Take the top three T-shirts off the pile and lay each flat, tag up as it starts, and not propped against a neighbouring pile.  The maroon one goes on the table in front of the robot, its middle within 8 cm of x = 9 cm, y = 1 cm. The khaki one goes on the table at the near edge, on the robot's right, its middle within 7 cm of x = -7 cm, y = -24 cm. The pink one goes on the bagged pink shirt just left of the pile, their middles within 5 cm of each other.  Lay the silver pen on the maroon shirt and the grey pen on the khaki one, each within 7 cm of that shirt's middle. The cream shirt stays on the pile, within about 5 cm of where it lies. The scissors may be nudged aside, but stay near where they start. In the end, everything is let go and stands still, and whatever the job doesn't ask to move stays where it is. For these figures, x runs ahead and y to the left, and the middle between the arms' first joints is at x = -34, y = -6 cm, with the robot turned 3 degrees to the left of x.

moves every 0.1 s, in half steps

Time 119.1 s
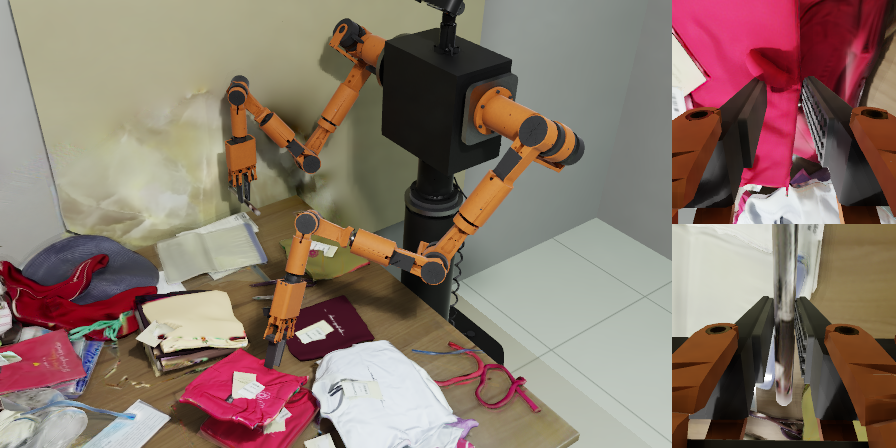C535 R430798713499600500582501557014e479773728 L463805548476585453539553576025e555758578

L500512500504500498490
L499524502509500494490
L501526503512500493490
L501524503513500495490e493482478
L502526501513500495490e492478473
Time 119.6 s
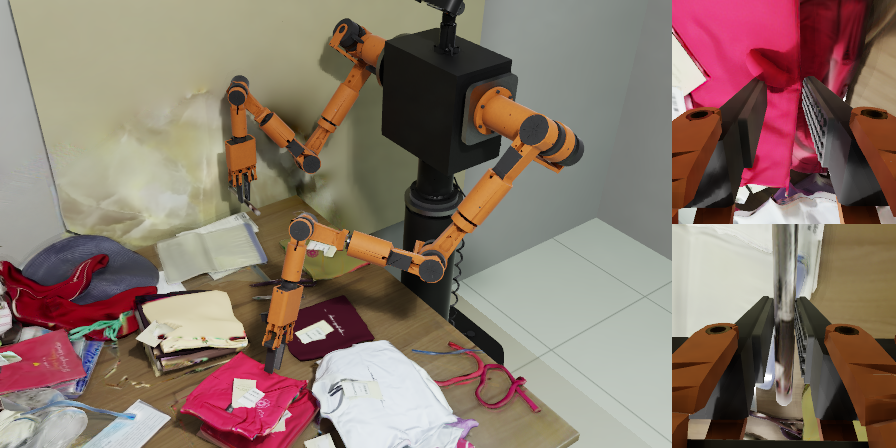C535 R430798713499600500582501557014e479773728 L462810550479590461541544580024e553756577

L498522499512500493490
L500524500512500493490
L501524503512500493490
L501526503512500493490
L499524502513500495490e489476480
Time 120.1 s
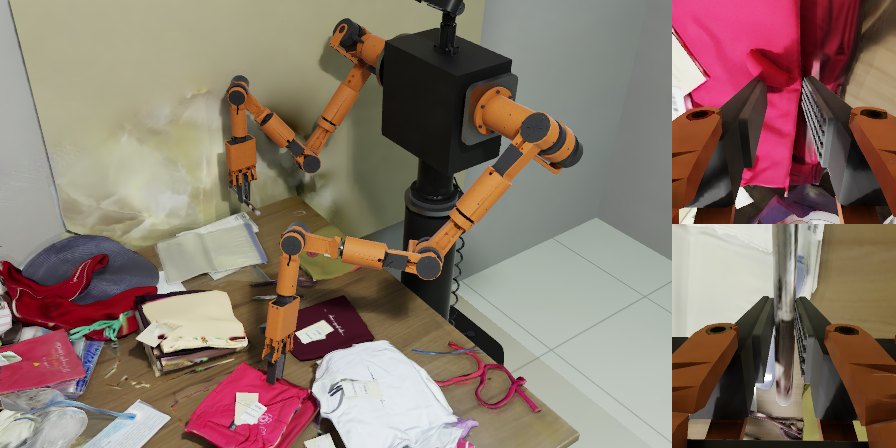C535 R430798713499600500582501557014e479773728 L463817549485595471544532584024e551751575

L502526501513500495490e489474478
L497522501512500493490
L500514500505500496519
L499500497500498500519
L500500500500500500518
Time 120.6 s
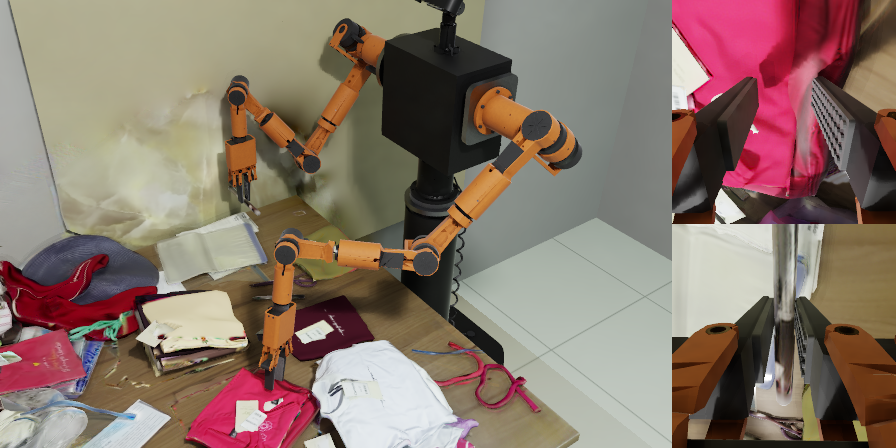C535 R430798713499600500582501557014e479773728 L463821549489597478545525586039e549747572

L500500500500500500506
hold
hold
hold
L500488500
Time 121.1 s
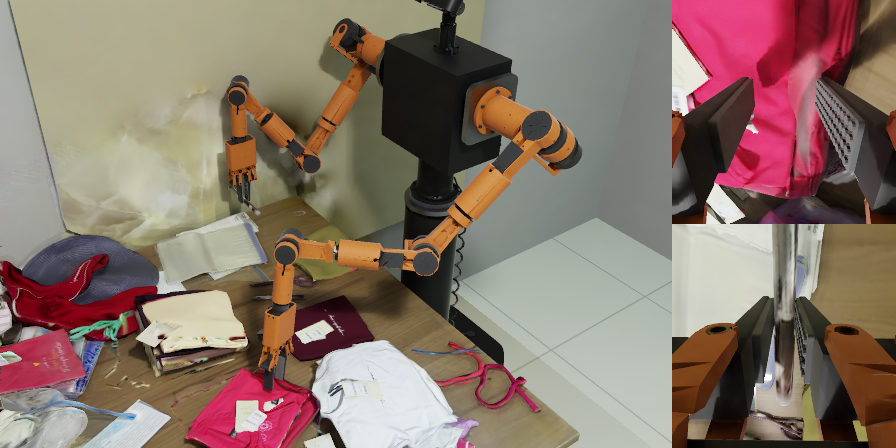C535 R430798713499600500582501557014e479773728 L463821549489597478545525586041e549746572

L500476500
L500472500
L500472500e499486480
L500472500e500484478
L501470496
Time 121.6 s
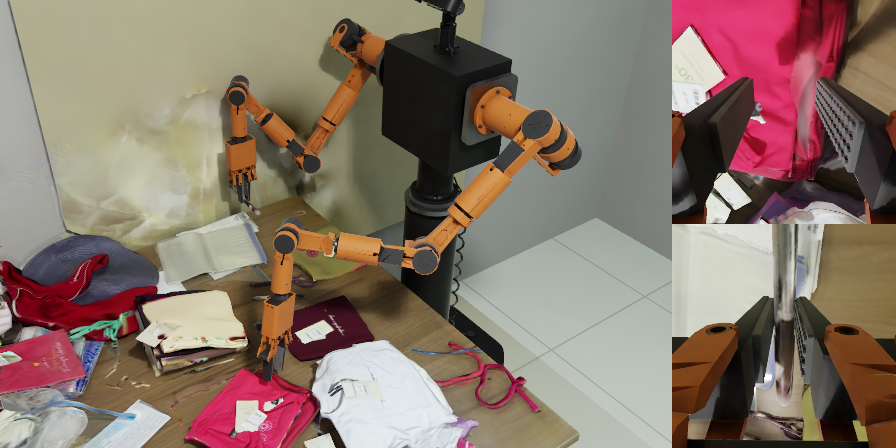C535 R430798713499600500582501557014e479773728 L462814550488597478545525586041e548744569

L501476498
L500478500
L500474500
L500472500
L500472500e497482483
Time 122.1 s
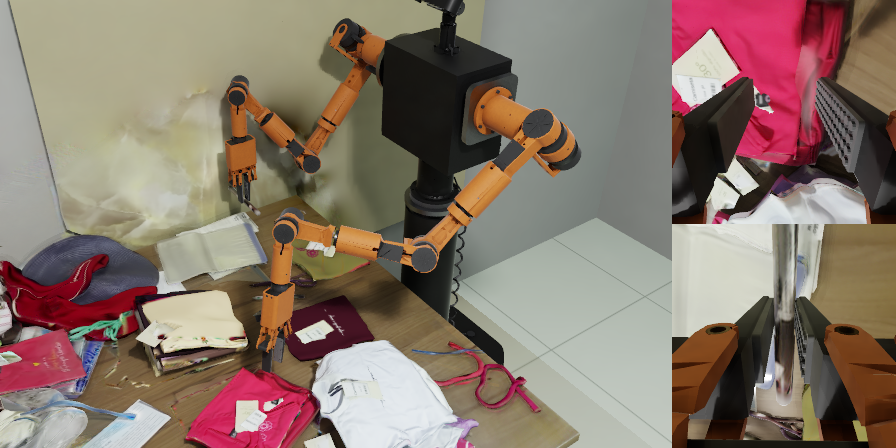C535 R430798713499600500582501557014e479773728 L462807550488597478545525586041e547742568

L500472500e498480482
L499470497
L498478499
L500488500
hold
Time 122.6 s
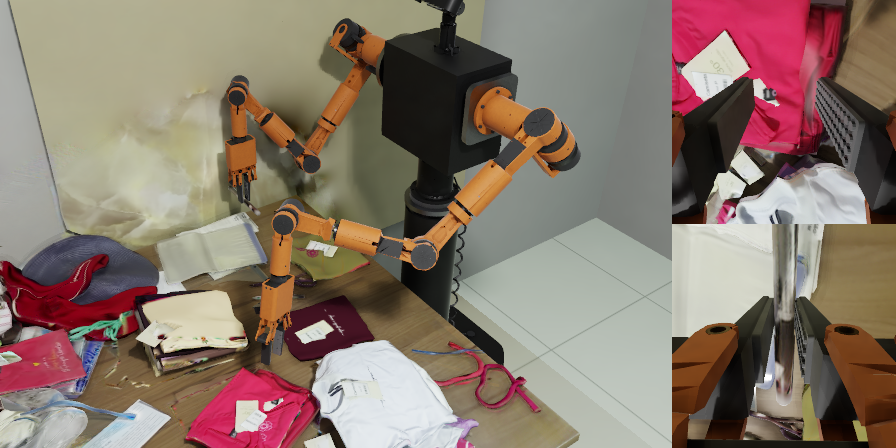C535 R430798713499600500582501557014e479773727 L462802550488597478545525586041e547739566

hold
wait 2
R498504484498496499490e502498494
R497510437497482501490e507496478
R502518376495464504490e518492459
R517524318494448505490e528486441
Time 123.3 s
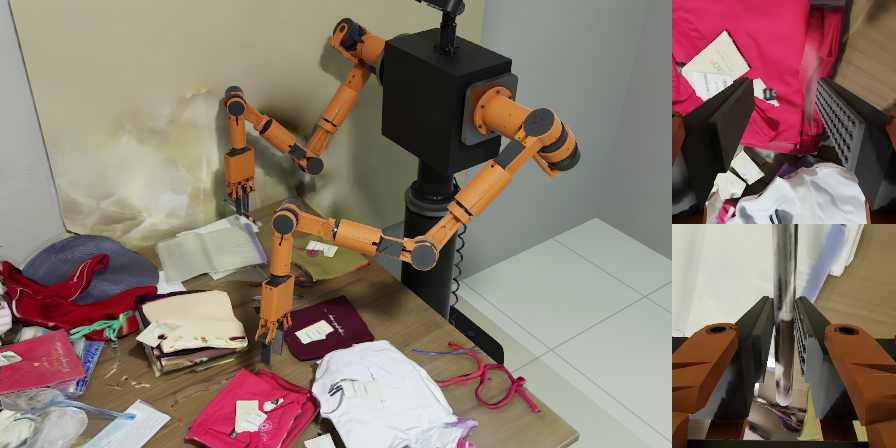C535 R430801695498600497570504572014e482771721 L462802550488597478545525586041e547739566

R545530277491440506490e536480430
R580530244488436507490e543476423
R617530243487436505490e546472425
R650530251485438504490e550468427
R670530282486444503490e549468434
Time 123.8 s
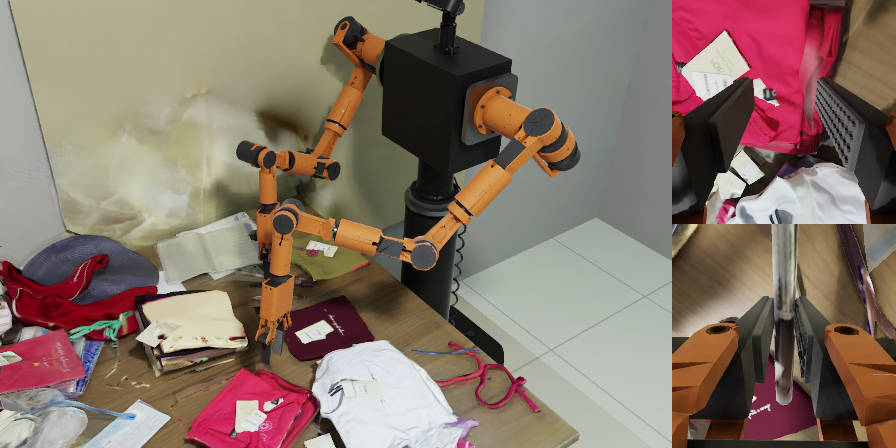C535 R459810630498599484519516597014e493765703 L462802550488597478545525586041e547739566

R671530324489452502490e545468444
R647528373492464502490e538472455
R614522411494474501490e530478467
R567514451497486501490e517484478
R524504482e506494492
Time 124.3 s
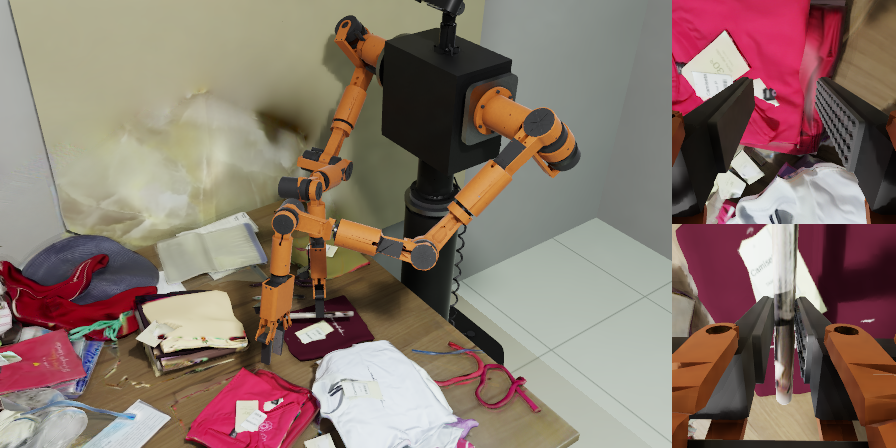C535 R489815604502598478494522597014e501759694 L462802550488597478545525586041e547739566

R505500496
R500500500
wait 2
R500510500
R500518500
R500522500
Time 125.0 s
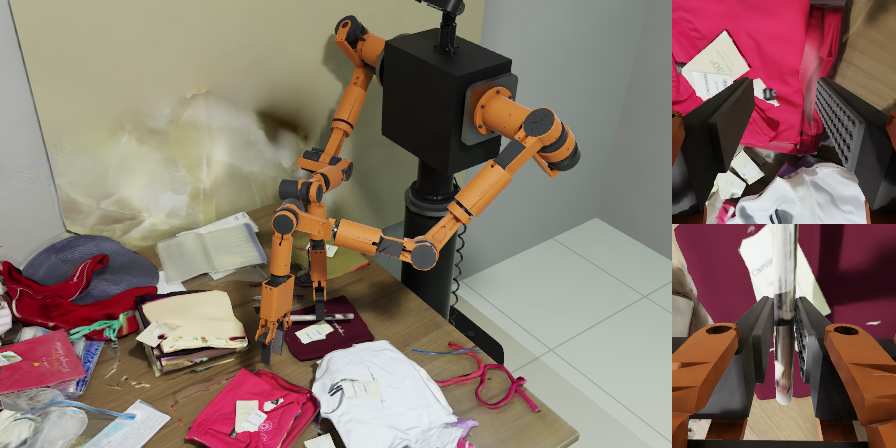C535 R489817603502598478494522597014e501760694 L462802550488597478545525586041e547739566

R500522500e476504508
R502522501e470502509
R496520502
R499512502
R500506500500500500514
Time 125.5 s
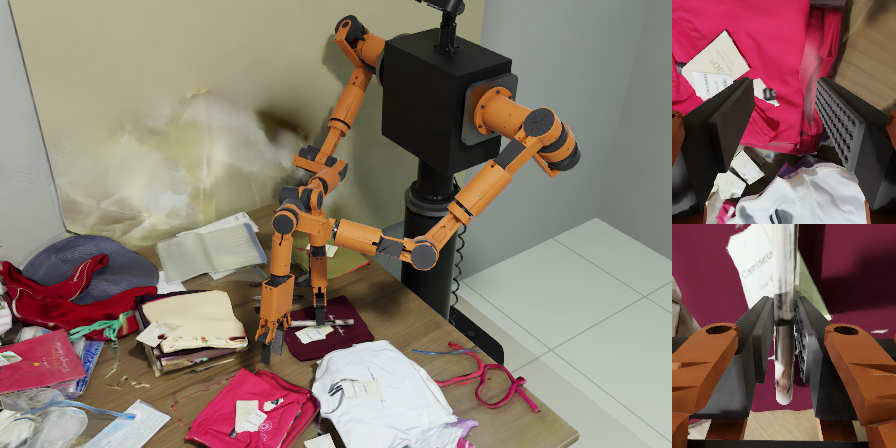C535 R489822603501598478494522597014e497761696 L462802550488597478545525586041e547739566

R500502500500500500514e488496499
R500500500500500500512e488496499
hold
hold
hold
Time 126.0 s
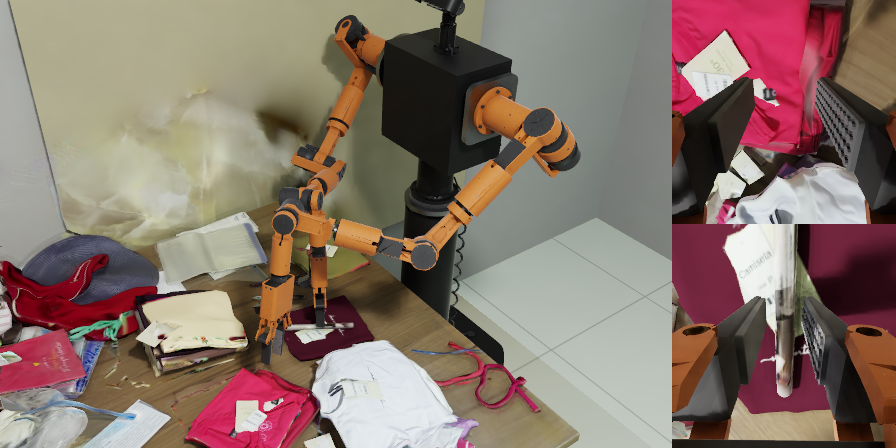C535 R489822604501598478494522597025e496761696 L462802550488597478545525586041e547739566

hold
R500488500500500500518
R500476500500500500518
R501470498500500500512
R500472500e475486495
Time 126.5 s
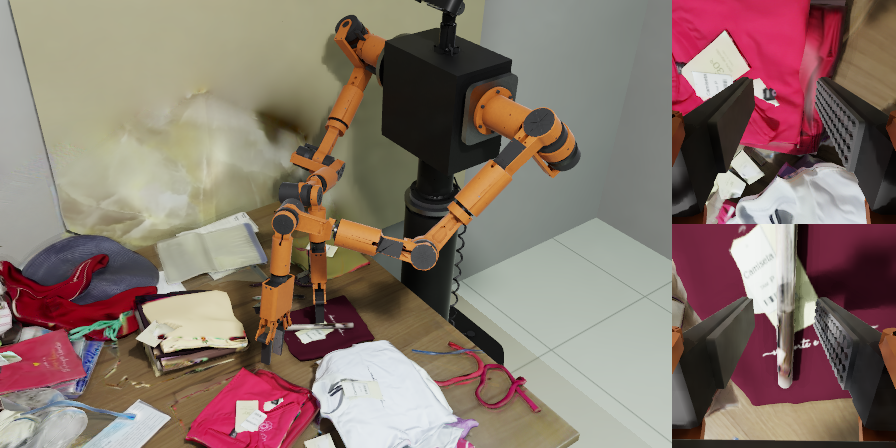C535 R489818604502598479494521598041e495760695 L462802550488597478545525586041e547739566

R498472499e470486494
R500476500
R500488500
hold
hold
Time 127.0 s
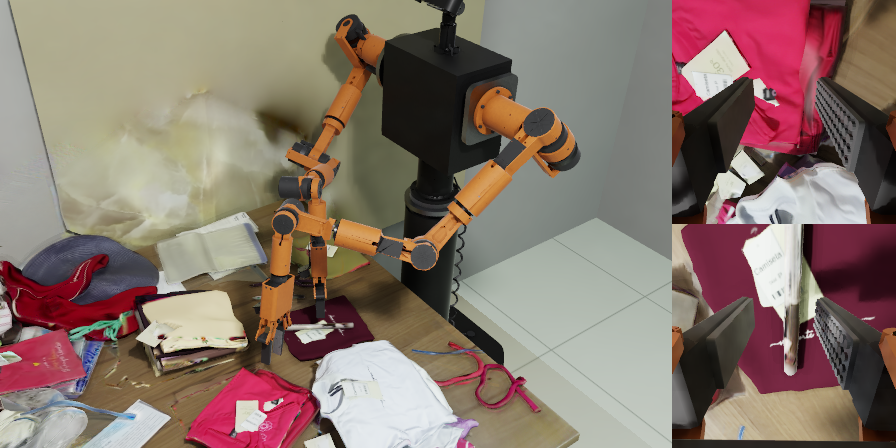C535 R489814604502598479494521597041e492758695 L462802550488597478545525586041e547739566

hold
R484498509502500501500e499500502
R445498538508498503500e497504508
R405502576515500506500e495510514
R386506607521502505500e492514519
R391510624524502500500e490514522
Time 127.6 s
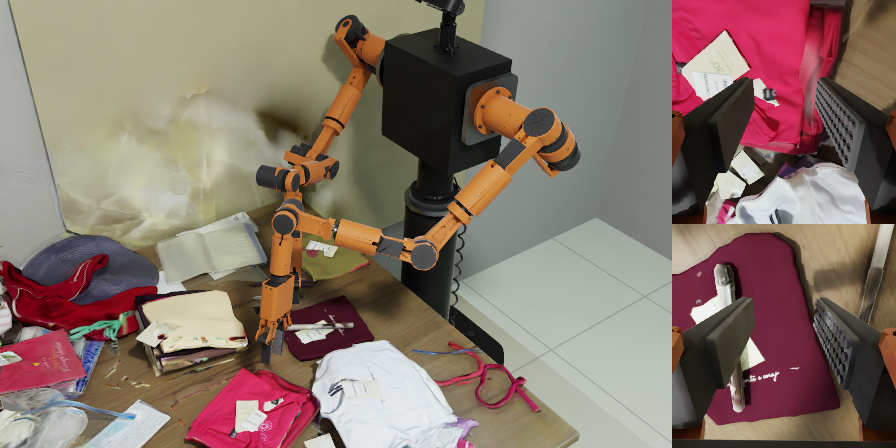C535 R472814618498599489492511599041e491760697 L462802550488597478545525586041e547739566

R412512619522504496500e491514520
R448508580514504497500e495510514
R480504533506504499500e500504507
R498502506
hold
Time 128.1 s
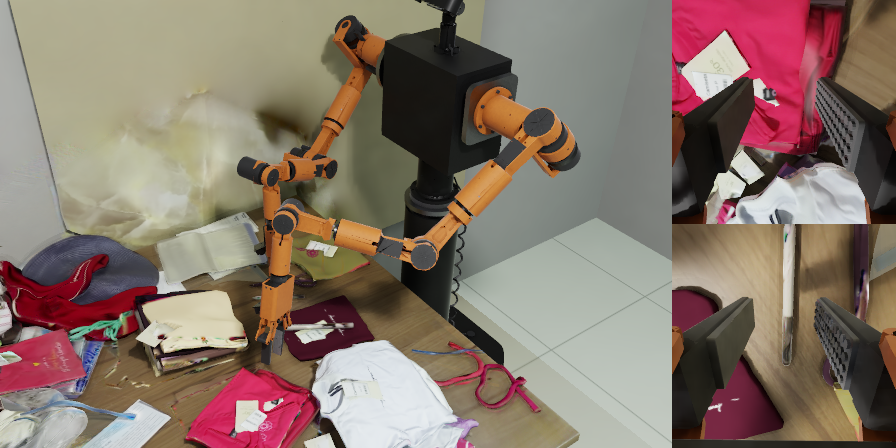C535 R459816635500600500494500600041e490762700 L462802550488597478545525586041e547739566

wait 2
R499510502
R501520503
R501524503500500500496
R501524503e484510516
R499524504500500500494e480508518
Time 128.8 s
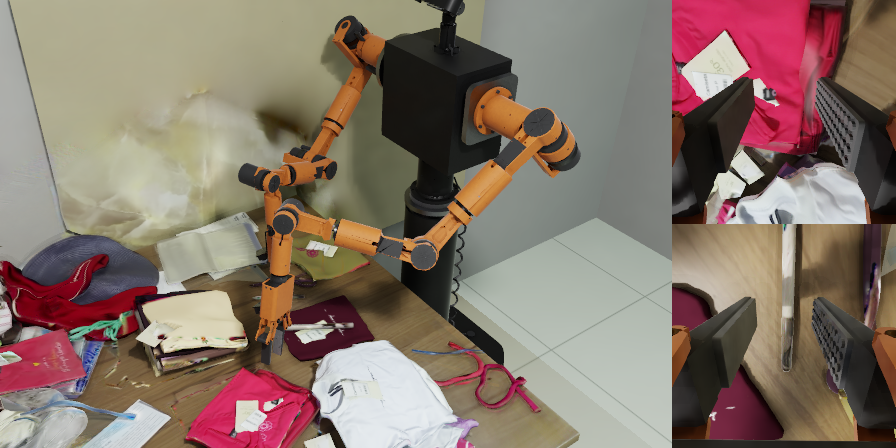C535 R459821636500600499494501600037e489763702 L462802550488597478545525586041e547739566

R499524504
R499520502
R502520501
R502518501
R502516501e485504512
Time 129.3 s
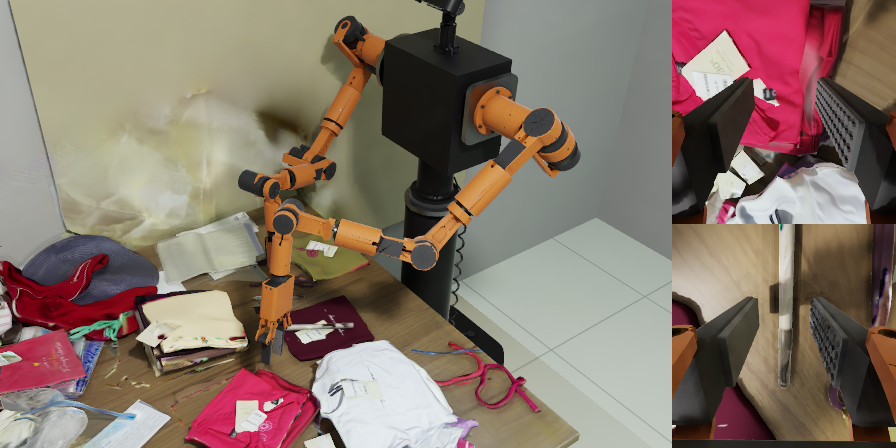C535 R459826636500600499494501600035e489765704 L462802550488597478545525586041e547739566

R500516500e481504514
R496516502
R498508499500500500466
R500502500500500500466
R500500500500500500478
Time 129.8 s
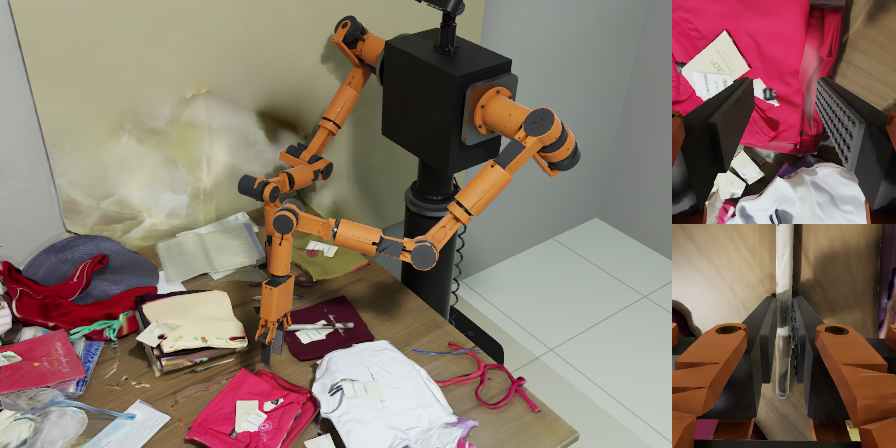C535 R459828636500600500494500600009e486765706 L462802550488597478545525586041e547739566

R500500500500500500492
R500500500500500500492
R500500500500500500492
R500488500
R500476500
R500472500
R500472500
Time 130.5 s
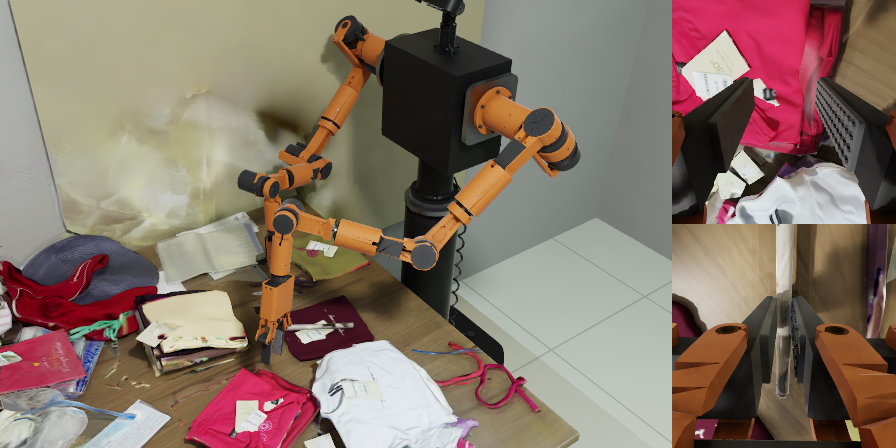C535 R459824637500600500494500600009e485764705 L462802550488597478545525586041e547739566

R500472500e477492501
R498472499e474490502
R497470501
R500472500
R500484500
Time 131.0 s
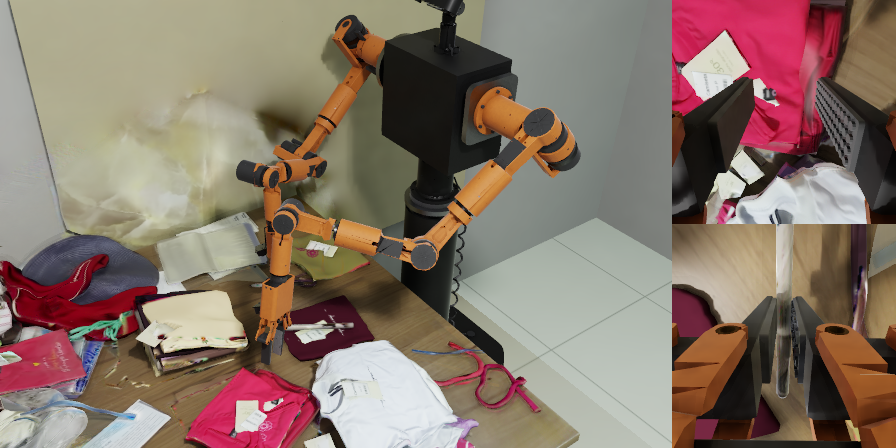C535 R459817637500600500494500600009e482763705 L462802550488597478545525586041e547739566

R498496499
hold
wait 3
R504500505e502504504
R513502521e508516517
R521504541498502499492e515532535
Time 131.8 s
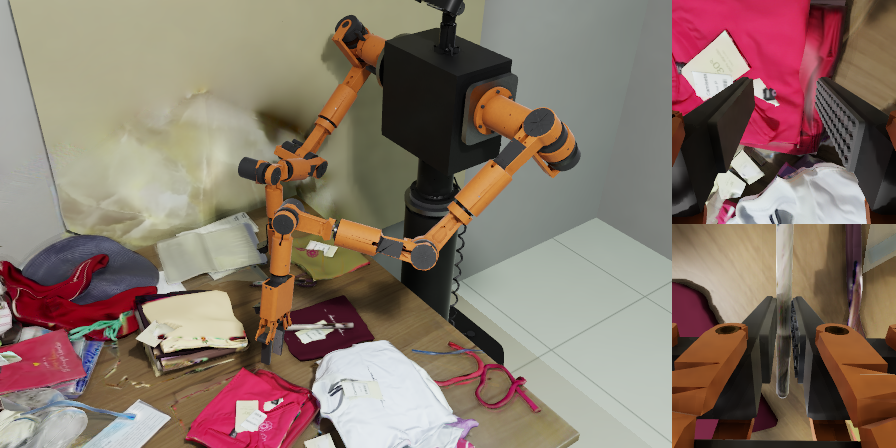C535 R461816639500600499494501600009e483765707 L462802550488597478545525586041e547739566

R532508563e522544549
R544510581e530552562
R552506591498502499492e536554571
R559508605e543554580
R564504612e546550582
